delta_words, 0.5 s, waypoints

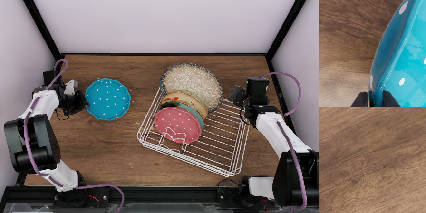R 349 777 541, 22 66 72, 90 15 -41, 88. L -316 825 533, 32 85 41, 86 -45 24, 9. Camera 935, -1 84 54, 100 1 0

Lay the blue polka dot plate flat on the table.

R right 0 L left 43 down 2 away 58 tipaway 1 ccw 12 tipright 10 close 9
